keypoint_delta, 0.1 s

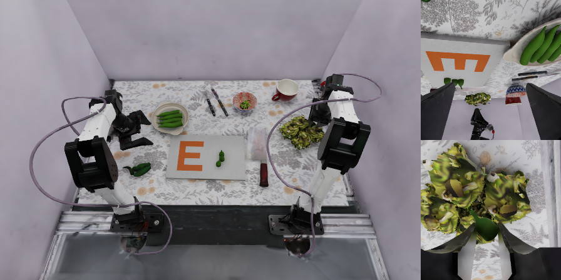R 439 835 598, 11 94 32, 95 0 -32, 25. L -272 801 532, 27 96 13, -22 -7 97, 93. Camera 934, -1 85 53, 100 2 0

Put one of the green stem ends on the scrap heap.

R506517502505502494493502499 L500500500500499504501500495
